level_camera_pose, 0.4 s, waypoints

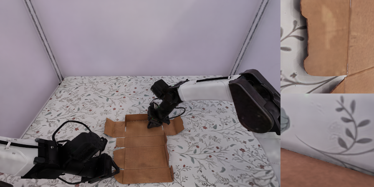R 33 563 433, -50 86 -4, 86 50 2, 0. L -109 552 224, 54 82 18, 83 -56 2, 44. Camera 578, -1 64 77, 100 2 0
R508641358450586496586550502000 L473638306554582518583444502044

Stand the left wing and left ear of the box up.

R509642357451587496587549501000 L475638306554582517583444503044
